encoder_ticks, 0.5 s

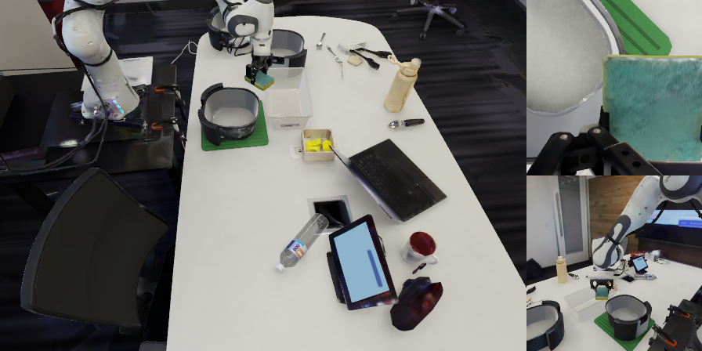R joints 10 33 -2 -117 0 146 57, 570 81 186, -7 -2 -100, 76 65 -6, 70. Camera 443 -1034 1120, 7 55 -83, 99 -13 0
2159,2423,2029,715,2051,3713,2695,70

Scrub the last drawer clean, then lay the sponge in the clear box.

2204,2574,1995,998,2120,3527,2959,31
